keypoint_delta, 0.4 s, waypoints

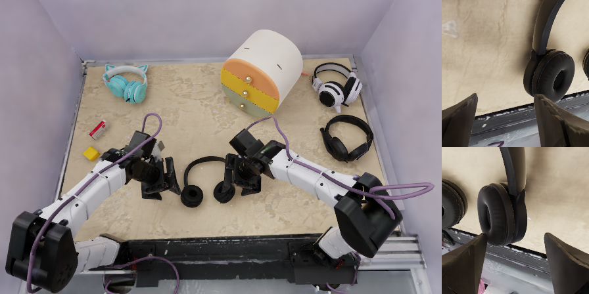R 29 837 218, -36 93 2, 93 36 -8, 63. L -175 838 209, 34 94 5, 92 -35 18, 63. Camera 898, -1 92 40, 100 1 0

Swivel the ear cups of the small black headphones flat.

R503497514506501482486495498 L510499503496499492515496501
